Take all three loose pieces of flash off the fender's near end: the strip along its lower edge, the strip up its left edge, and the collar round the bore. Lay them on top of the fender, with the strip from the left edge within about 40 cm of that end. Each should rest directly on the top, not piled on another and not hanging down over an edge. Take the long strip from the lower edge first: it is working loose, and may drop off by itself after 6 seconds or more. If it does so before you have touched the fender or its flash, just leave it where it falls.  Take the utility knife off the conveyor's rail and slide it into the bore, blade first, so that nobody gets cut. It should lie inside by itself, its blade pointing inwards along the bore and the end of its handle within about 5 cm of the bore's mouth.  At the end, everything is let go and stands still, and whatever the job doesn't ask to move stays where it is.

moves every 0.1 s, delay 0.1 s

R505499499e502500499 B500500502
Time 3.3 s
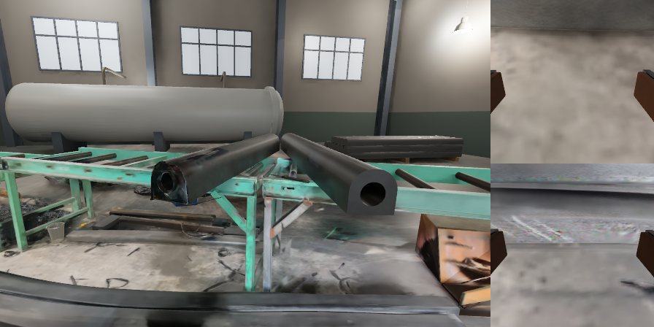C511 R619706405501564577600499500074e624674264 L384723385498567574600502502074e380677245 E500512

R518497497500500499500e510499498
R536494494500501497500e520498495
R554489491500501496500e529496493
R569481487500500495500e538493490
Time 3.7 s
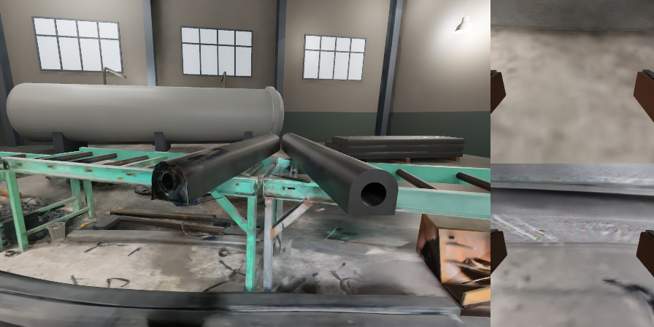C511 R630704403503564576600497499075e630673263 L384723385498567574600502502074e380677245 E500512

R581472483500500493500e546490487
R589461479501500492500e553485484
R594447475502498490500e559479481
R594433472503496488500e563472478
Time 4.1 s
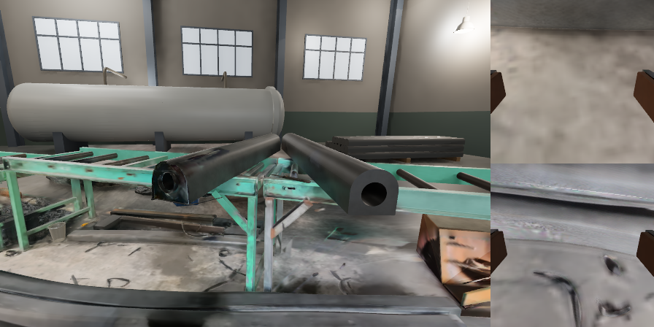C511 R665690395508563577599486500075e650667257 L384723385498567574600502502074e380677245 E500512

R589418469504494485500e565465476
R579403467505492483500e565456475
R564389465505489480500e565447475
R546378464505486477500e562438475
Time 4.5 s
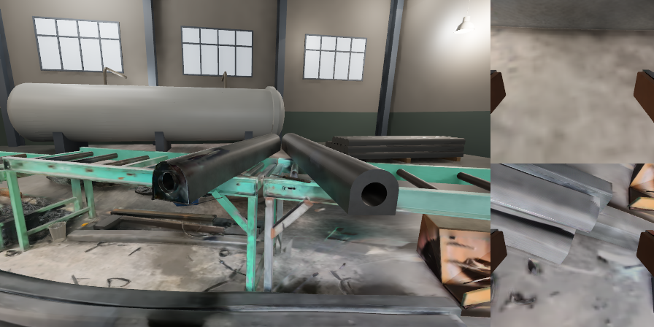C511 R699652382513556582593464510075e677651247 L384723385498567574600502501074e380677245 E500512

R525371464505483475500e557430476
R502370463504480472500e551423478
R478374463503477469500e544416481
R456383464501475467500e535411485
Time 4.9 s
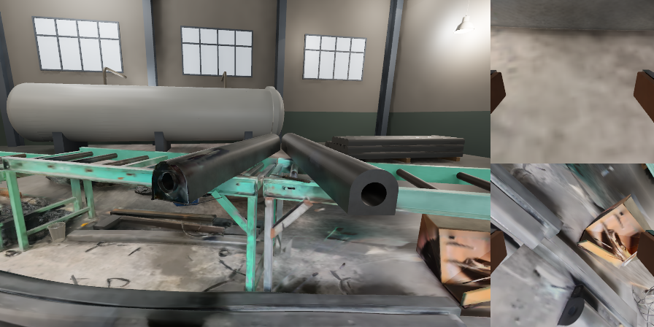C511 R705598366508546589566431530075e700620238 L384723385498567574600502501074e380677245 E500512

R437396463499474466500e526408490
R421412462498472464500e517407494
R412431460496470463500e508408498
R407452459494470464500e499411502
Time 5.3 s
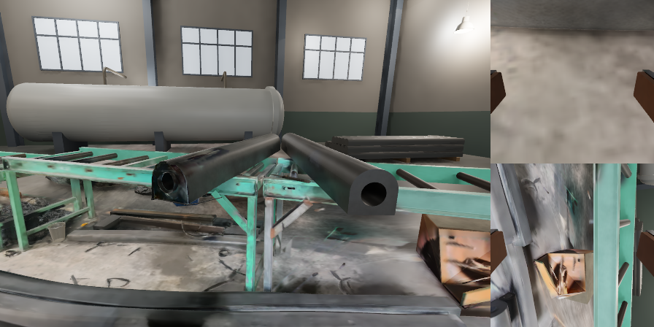C511 R676556349494547588506412547075e710582234 L384723385498567574600502501074e380677245 E500512

R409468457493471465500e492414505
R414484456492472465500e485420508
R422497456491473467500e480427511
R433506456490474469500e477436512
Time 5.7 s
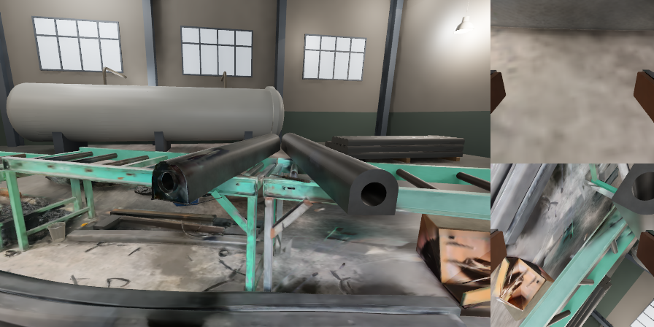C511 R637545330486562577442432545075e706547236 L384723385498567574600502501074e380677245 E500512

R445511458491477472500e475444512
R456514462491480476500e476453511
R467515467492483480500e478462511
R476513474493486484500e481471509
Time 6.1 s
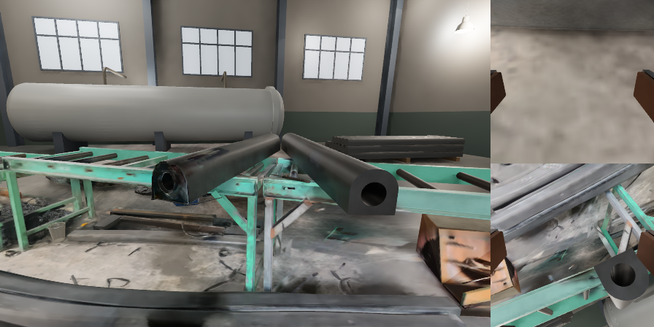C511 R615550312490577563409467526075e697524241 L384723385498567574600502501074e380677245 E500512

R484509481495490488500e486479507
R491505489497494493500e492488504
R497502496499498498500e497496501
hold
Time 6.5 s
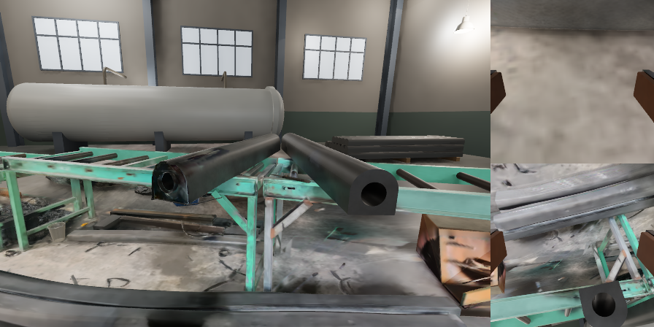C511 R610554305494582556403482516075e691516244 L384723385498567574600502501074e380677245 E500512

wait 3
B504502505
B509504511
B513506516
B517508519
B519510520
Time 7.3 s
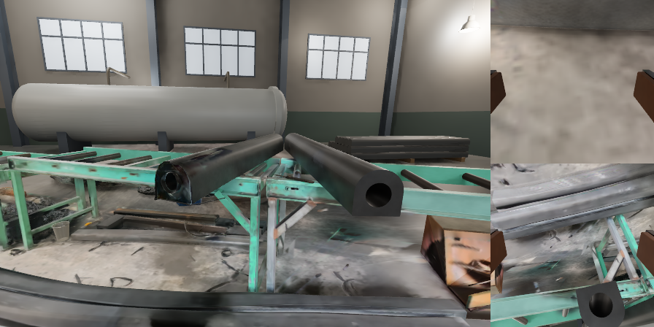C511 R609554306494582556403482516075e691516245 L383723385497567574600502502074e379677245 E500512

B519510521
B519510521
B519510521
B519510522
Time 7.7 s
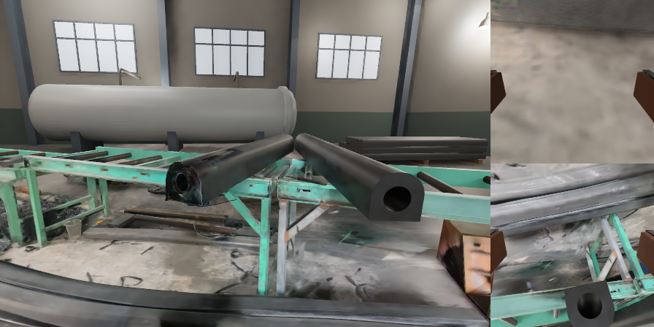C512 R607550302494582556403482516075e689512241 L382719382498567574600502501074e377673242 E500512

B519510522
B519510522
B519510522
B519510521
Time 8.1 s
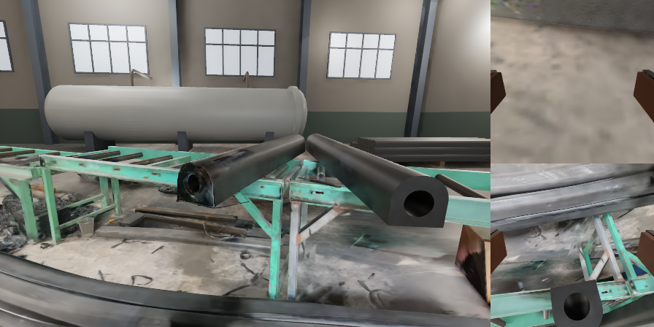C511 R606548303495582557403482517075e688510241 L381717385498567574600502501074e376671244 E500512

B519510521
B519510521
B519509521
B519509521
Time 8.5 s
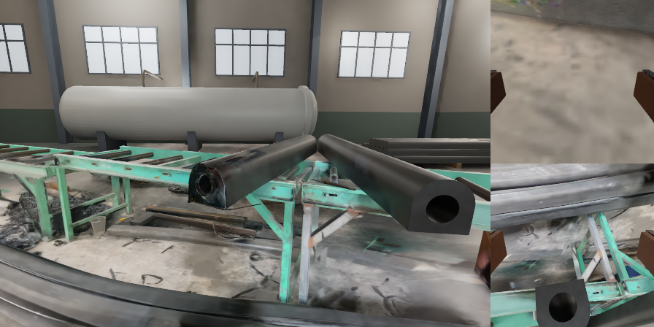C512 R604549303495582557403482517075e685512241 L379718385498567574600502501074e373672245 E500512

B519509522
B520510522
B520510522
B520510522
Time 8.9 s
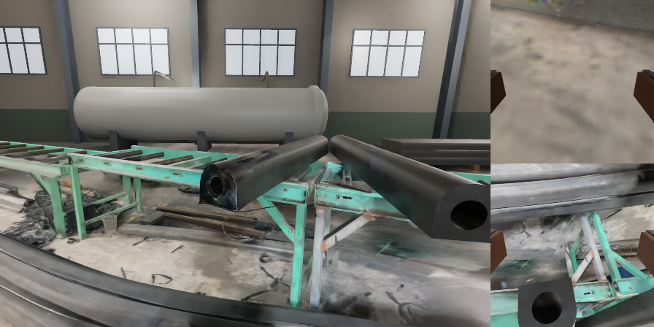C512 R607550304494582556403482517075e689512242 L382719385498567574600502501074e377673245 E500512

B520510521
B519510521
B519509521
B519509521
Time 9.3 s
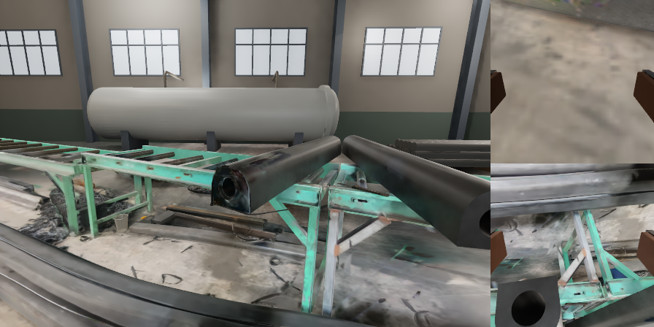C512 R604551307494582556403482517075e685513245 L378720388498567574600502501074e374674247 E500512

B519509522
B519510521
B519510522
B519510522
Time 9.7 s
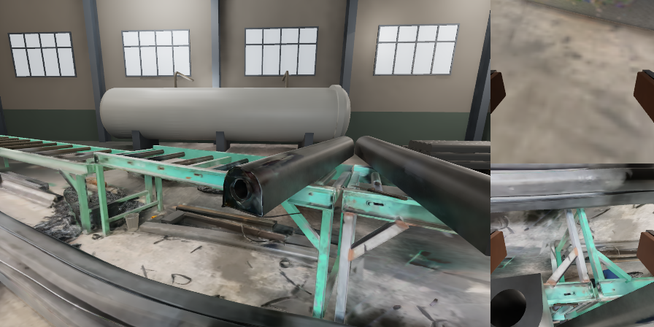C511 R607549304494582557403482517075e689511242 L382718386498567574600502501074e377671245 E500512

B519509522
B520509521
B520509521
B520509521
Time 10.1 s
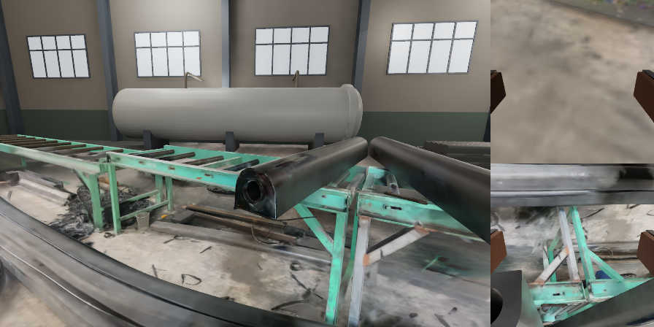C512 R609550307493582556403482514075e692512247 L382719383496567574600502503074e380673242 E500512

B520510521
B519510522
B519510522
B519509522
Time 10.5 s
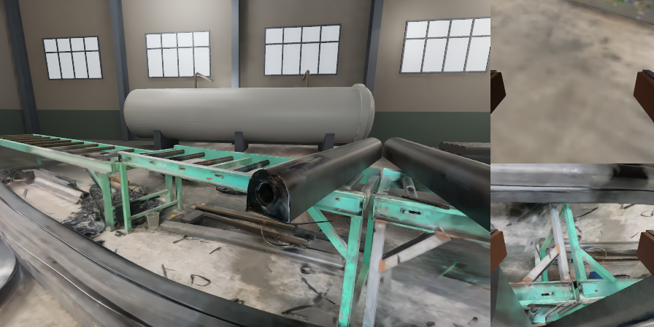C512 R605550302495582557403482518075e685512239 L381719387499567574600502499074e374673247 E500512

B519509522
B519509521
B520509521
B520509521
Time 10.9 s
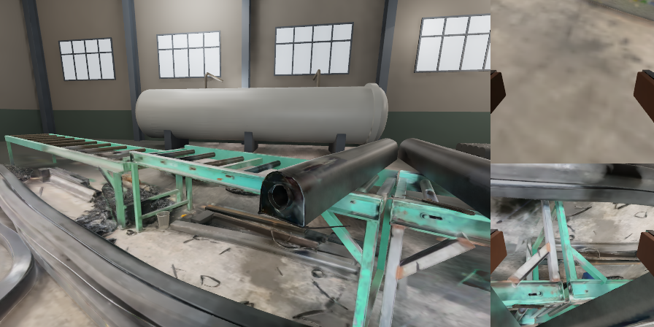C512 R607546299494582556403482517075e688509237 L381716380498567574600502501074e376669240 E500512

B520509521
B520509522
B519509522
B519509522
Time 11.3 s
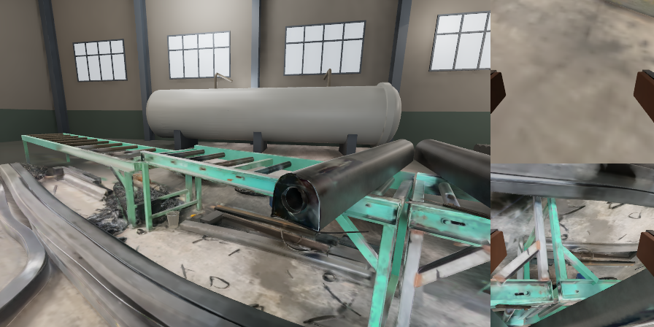C512 R605551305494582556403482516075e687513244 L379720385498567574600502502074e375674244 E500512

B519509521
B519509521
B520509521
B520509521
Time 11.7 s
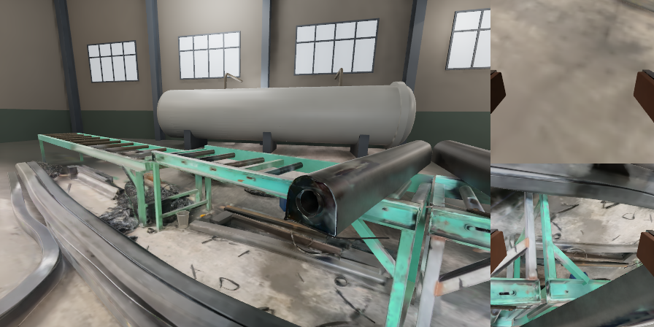C512 R606549302495582557403482517075e688512239 L381718383498567574600502501074e376672243 E500512

B520509522
B520509522
B519509522
B519509522
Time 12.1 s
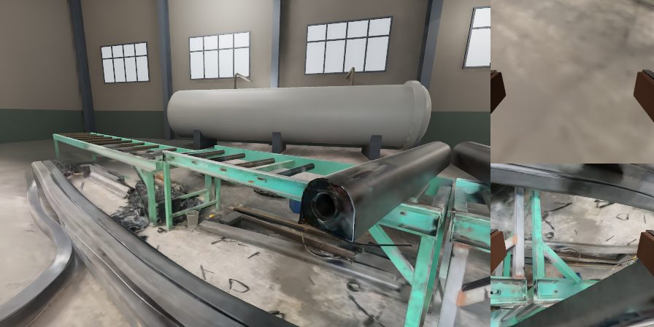C511 R603551303495582557403482517075e684513241 L378720385498567574600502500074e372674245 E500512

B519509521
B520509521
B520509521
B520509521
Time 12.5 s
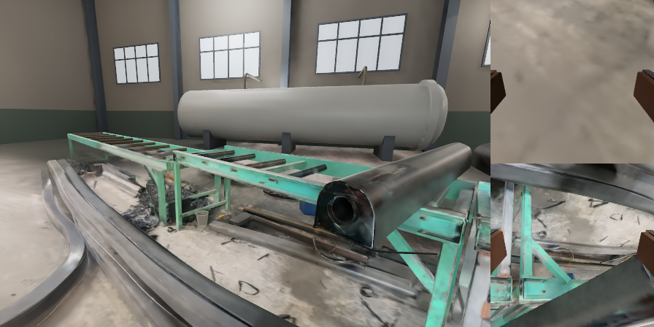C512 R610549303494582556403482516075e692512242 L384718381497567574600502502074e380672241 E500512

B520509522
B519509522
B519509522
B519509522
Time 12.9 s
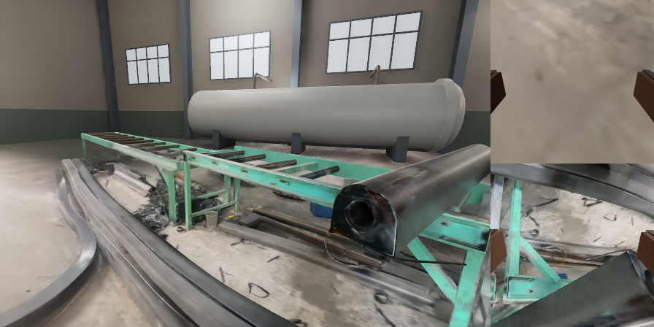C512 R607551305494582556403482515075e690514244 L381720383497567574600502502074e378674242 E500512

B520509521
B520509521
B520509521
B520509521
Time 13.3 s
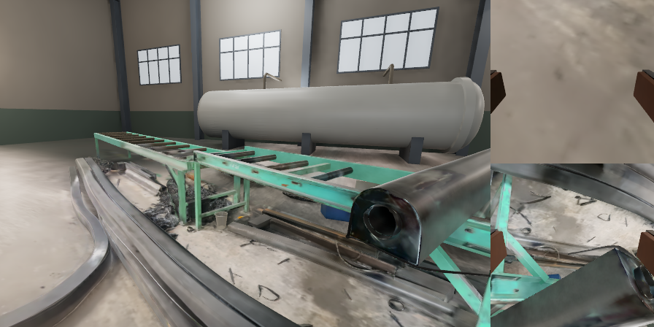C512 R609554302494582556403482516075e691516240 L384723382498567574600502501074e379677242 E500512

B520509522
B519509522
B519508521
B515506516
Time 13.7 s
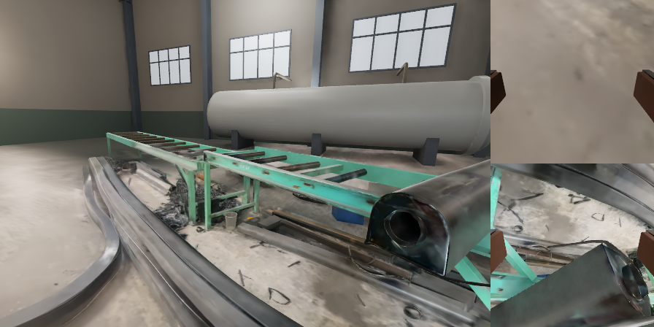C511 R609549304494582556403482516075e692511242 L383718383497567574600502502074e380672242 E500512

B511504510
B507502506
hold
hold
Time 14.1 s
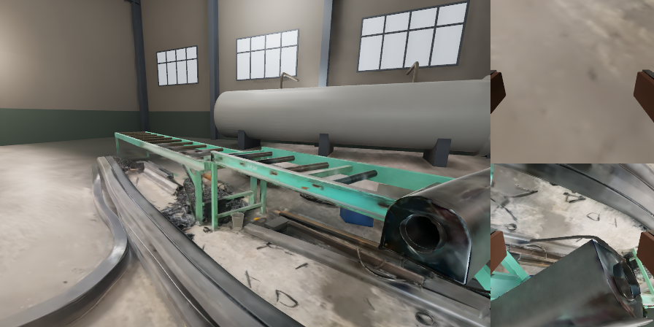C512 R610546304494582556403482517075e691508242 L384715384498567574600502501074e379669244 E499512

hold
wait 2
E241542
E241542
E283518
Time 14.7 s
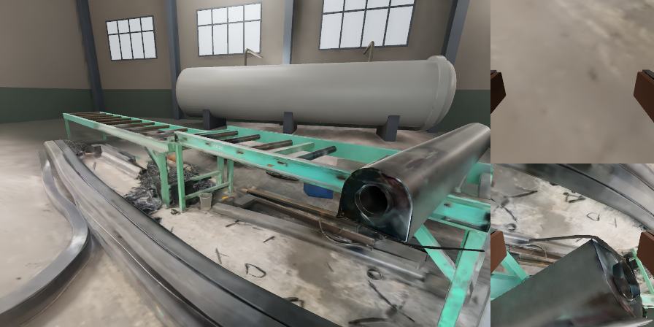C517 R599545318486582555402482502075e689508269 L365714365487567573599502516074e380668225 E486517

E353501
E424500
E480500
hold
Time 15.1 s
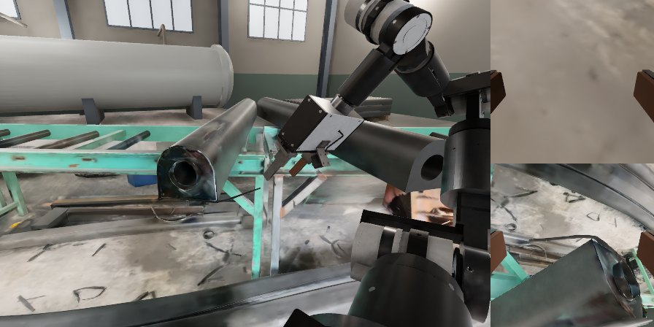C521 R518549366453582531426482435075e617511390 L313718242441567545562502578074e418672150 E448520

hold
R498502503502499497500e495495499
R495507509508497490500e479483498
R491513516516494481500e458469497
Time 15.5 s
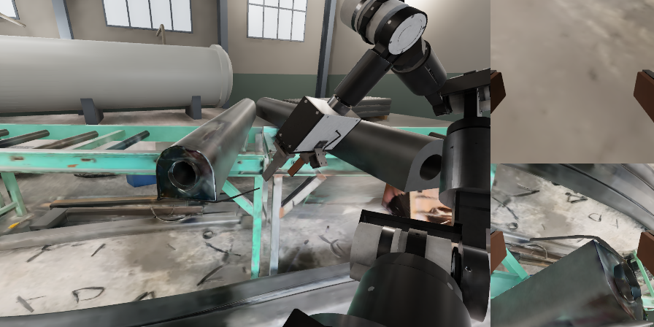C521 R517550367456583533426487434075e613508390 L313718242441567545562502578074e419672150 E448520

R485518520521491473500e435461496
R479520520524487467500e415461494
R474521516525483463500e400468492
R469521510524480462500e391481490
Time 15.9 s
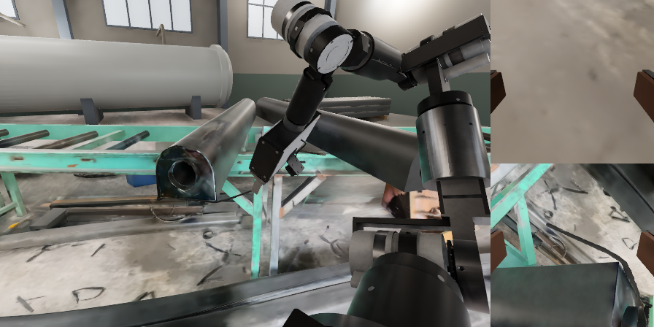C521 R510557376485581556444539427075e584495388 L313718242441567545562502578074e419672150 E448520

R464522502522478464500e390496488
R463523494519479468500e397508486
R467522489515481472500e412516484
R474519488510485479500e434517486
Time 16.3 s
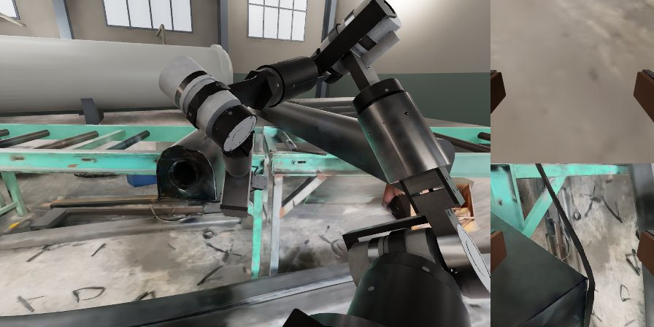C521 R496565377502563577497577437075e542493384 L313718241441567545562502578074e419672149 E448520

R484512491505491488500e462512491
R494505496502496496500e486505497
R499502499
hold
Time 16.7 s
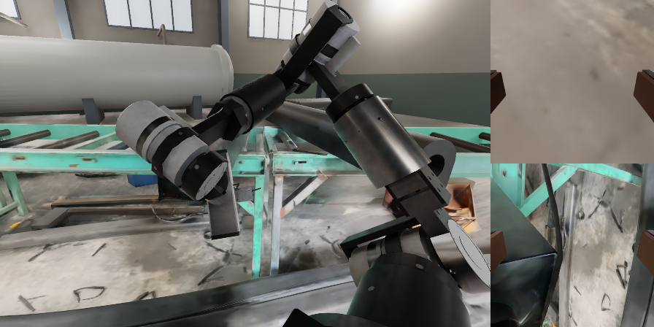C521 R490569374502557582516581443075e526497381 L313718242441567545562502578074e419672150 E448520

hold
hold
R499502505500500500489
R498504510500500500489
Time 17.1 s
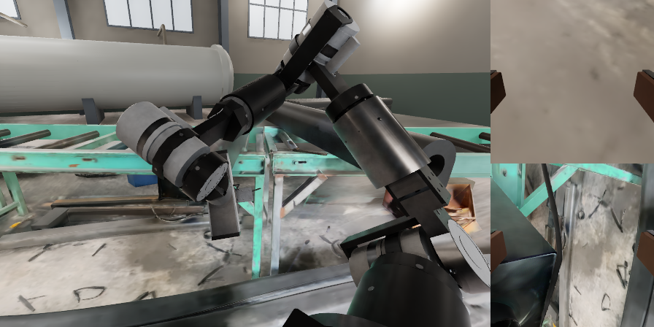C521 R490570375502557582516581443072e526497381 L313718242441567545562502578074e419672150 E448520

R498505512500500499484
R498505513500500499487
R498505513499500500484
R499505512499500500488e509499505
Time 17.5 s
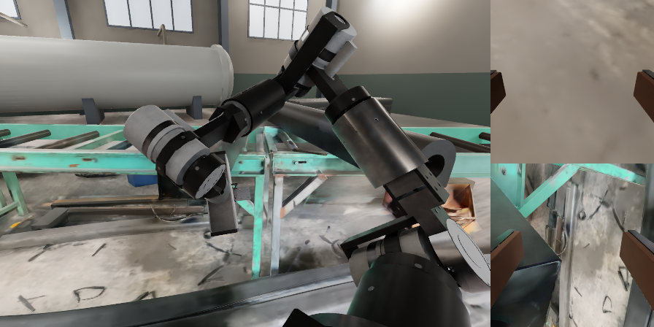C521 R489572380502558582516581443052e528499385 L313718242441567545562502578074e419672150 E448520

R499505512500500500484e508498503
R499504512501500500487
R499506511500500500488
R499506511500500500491
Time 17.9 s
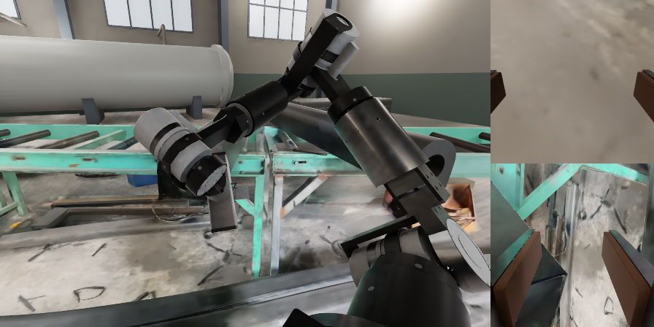C521 R488574385502558582516581443032e531500387 L313718242441567545562502578074e419672150 E448520

R500506510500500499490
R501507509500500499493
R501504506500500500477e504497499
R500501502500500500478e504495497
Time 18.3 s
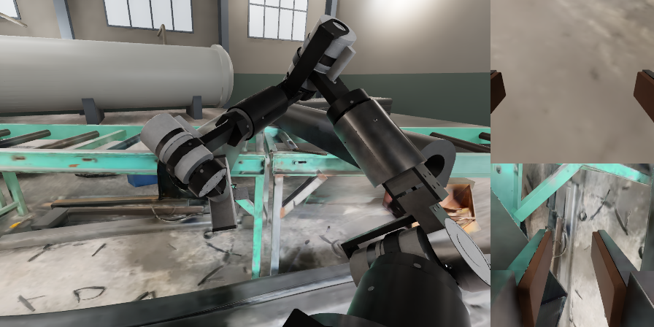C521 R488576389502558582516580443013e532501390 L313718242441567545562502578074e419672150 E448520

hold
hold
hold
hold
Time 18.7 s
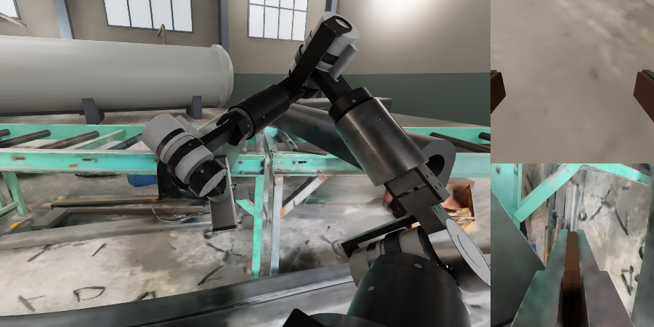C521 R488577389502558582516581443000e532500389 L313718242441567545562502578074e419672150 E448520

R500496495
R501493490
R500492489
R500492489
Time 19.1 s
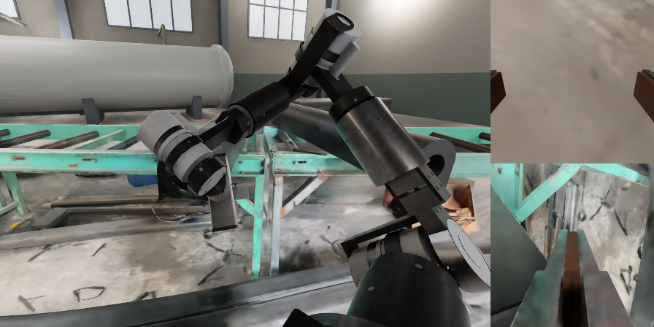C520 R490574382501558582517580443000e534499383 L315718236441567545561502579074e422671145 E448520

R500492489
R500491489e502489487
R500491489e502488486
R500491489
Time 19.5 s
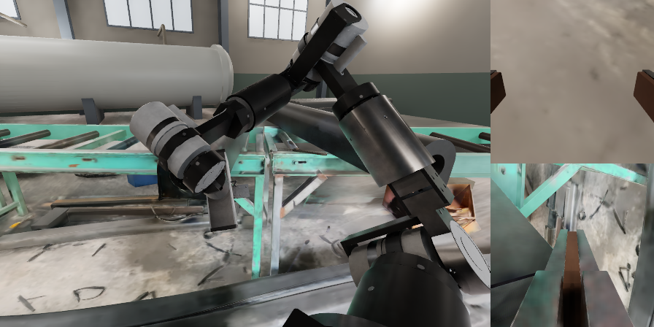C520 R490571378501558582517580443000e533496379 L315718236441567545561502579074e422671145 E448520

R500495493
R500499498
hold
hold
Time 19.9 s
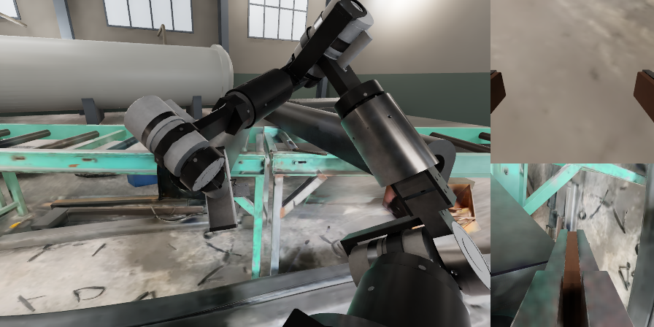C520 R490569375501558582517580443000e533494377 L315718236441567545561502579074e422671145 E448522

E500585
E500585
E500543
E500507
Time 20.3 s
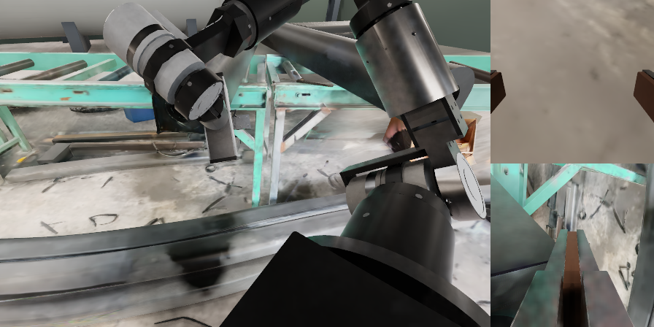C535 R489563374501558582516581443000e532488375 L314712235441567545562502579074e421666144 E448536

hold
hold
R501501501500501500500e500501502
R503506504499503501500e498505505
R507513507499506502500e495510510
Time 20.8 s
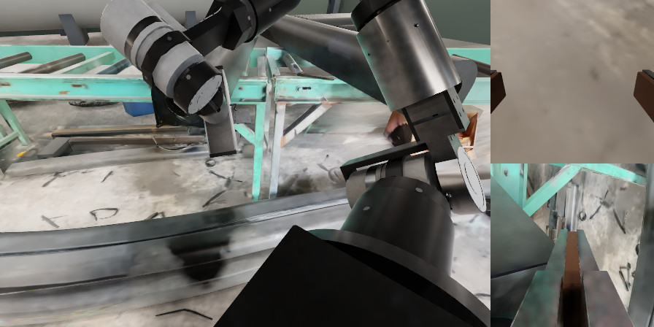C536 R490564374502558582515580443000e532489376 L314711235441567545562502579074e421665143 E448537

R511519510499510503500e492515515
R514524512498512503500e491519519
R518528514499514504500e491524522
R522531514500516504500e490528524
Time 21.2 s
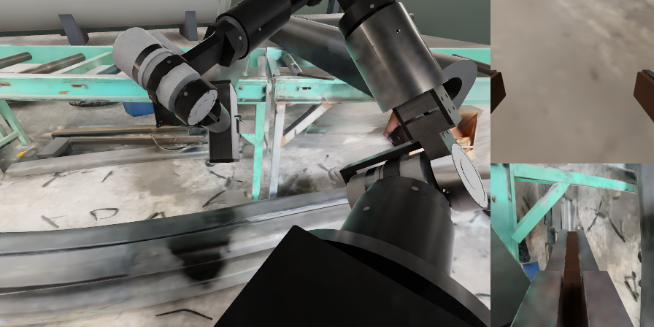C536 R495572379512559580501580440000e529495382 L314711235441567545562502579074e421665143 E448537

R525534514500517504500e490532525
R528536514501518504500e491535526
R531536513503519503500e491538526
R533536511504519503500e492540525
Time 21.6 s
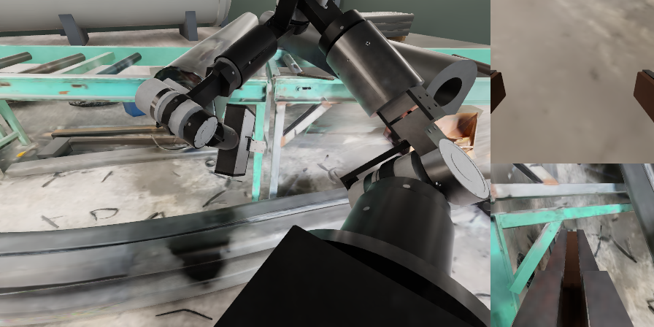C536 R506587384529559575480581444000e525509393 L314711235441567545562502579074e421665143 E448537

R535535509505518502500e495542524
R536532508506517502500e497542522
R536530506507516501500e499542520
R536527505508515501500e500541517
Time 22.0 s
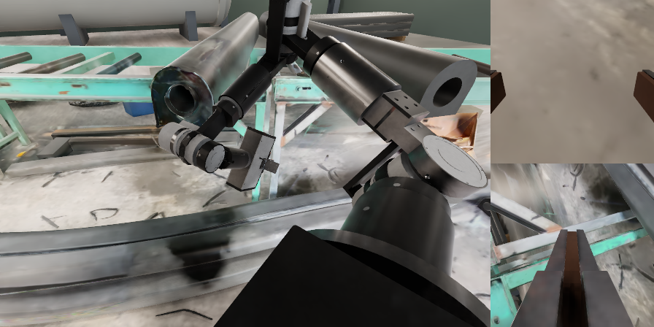C536 R521601388546554570463584460000e523527403 L314711235441567545562502579074e421665143 E448537

R534523503508513501500e502538515
R532520502508511500500e503535513
R529517501508510499500e503532510
R525513500507508499500e504527508
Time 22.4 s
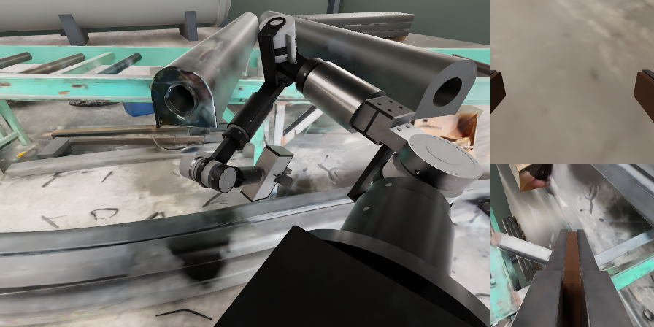C536 R535610389559546567455587479000e523542409 L314711235441567545562502579074e421665143 E448537

R520510500505506500500e504522507
R515507500504504500500e504516505
R509504500502502500500e502509502
R503502500e501503501
